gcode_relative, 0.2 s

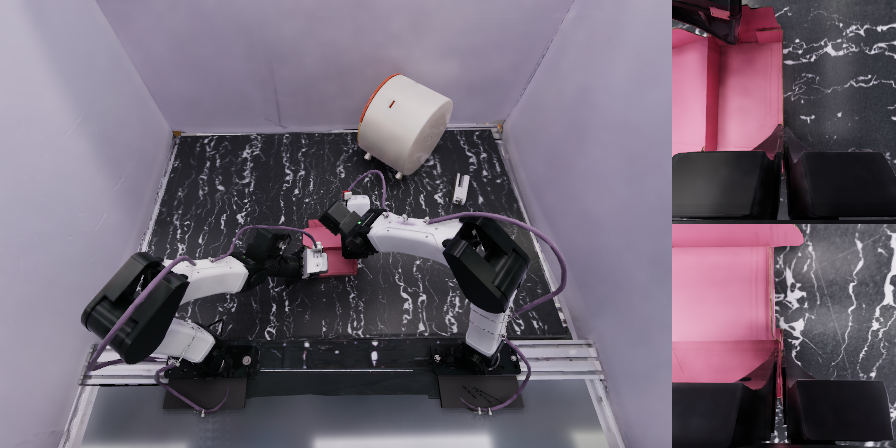R 277 -35 33, 49 -1 -87, 4 -100 3, 4. L 208 70 28, 11 -81 -58, -99 -4 -13, 1. Camera -127 16 856, 51 0 -86, -1 -100 0

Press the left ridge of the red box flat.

T1 G91 G1 X0.0 Y0.0 Z0.0 A0.0 B0.0 C0.0 S2.6
T2 G91 G1 X0.0 Y0.0 Z0.0 A0.0 B0.0 C0.0 S0.0
